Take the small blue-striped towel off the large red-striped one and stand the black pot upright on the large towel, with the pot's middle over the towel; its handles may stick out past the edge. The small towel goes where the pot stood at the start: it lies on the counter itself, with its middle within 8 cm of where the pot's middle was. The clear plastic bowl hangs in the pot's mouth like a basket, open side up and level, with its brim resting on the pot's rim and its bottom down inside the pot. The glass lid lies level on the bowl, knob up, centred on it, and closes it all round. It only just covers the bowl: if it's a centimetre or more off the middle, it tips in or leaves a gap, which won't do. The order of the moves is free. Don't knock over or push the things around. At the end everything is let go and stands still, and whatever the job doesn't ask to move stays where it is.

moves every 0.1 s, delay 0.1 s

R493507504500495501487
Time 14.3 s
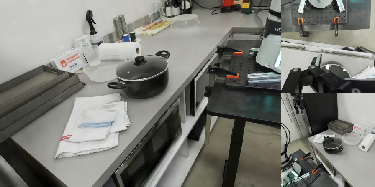C533 R545493413518598491451502413084e647430385

R487515509500490502487
R473530518499480503490
R463542525499472504500
R455552532499466504500
R450558535499462504500
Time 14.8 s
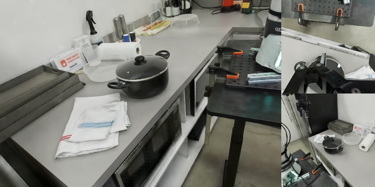C533 R538501417515599494468499405072e642428388

R447560537499460504500
R446561537499459505500
R445560537499458505500
R445560537499458505500
R444560537499458505500
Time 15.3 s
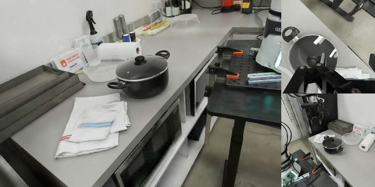C533 R519523430509600498517497402072e623420399

R443559537499458505500
R442560538500458505500
R442561537500458505500
R446565534500467504500
R450568530500476503500
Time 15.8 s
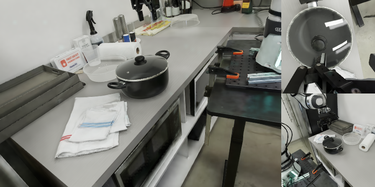C533 R503544441503600500561498420072e599419408

R461563521499486502500
R470557515499492501500
R479543510499496501500
R485530507
R488515505
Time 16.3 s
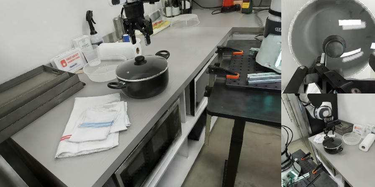C533 R492568448502600500575499434072e575427415

R490505504
R491499504
R492496503
R493497503
R494497503
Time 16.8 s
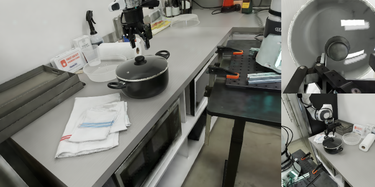C533 R491572448502600500576499435072e571429416

R495498503
R497499502
hold
hold
hold
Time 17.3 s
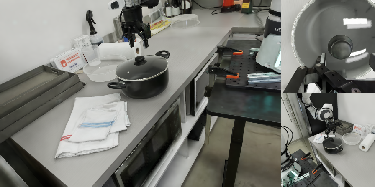C533 R489571449500600500576500435072e571429416

hold
R498509500
R496518500
R496526500
R496530501
R496528501
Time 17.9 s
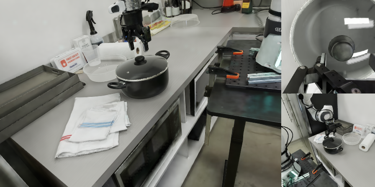C533 R489575449500600500576500435072e568431417

R497524501
R497518501
R497514501
R498508501
R498503500
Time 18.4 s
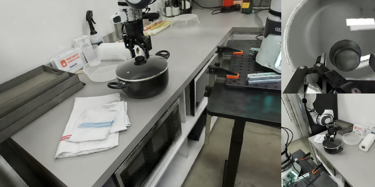C533 R488584449500600500576500435072e562435419

hold
hold
hold
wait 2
R501499500500500500460
R501500500500500500460
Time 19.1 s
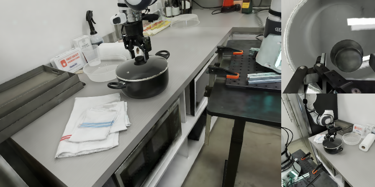C533 R488584449500600500576500435071e562435419

R501500500500500500460
R501500500500500500460
R501500500500500500460
R501500500500500500460
R501499500500500500460
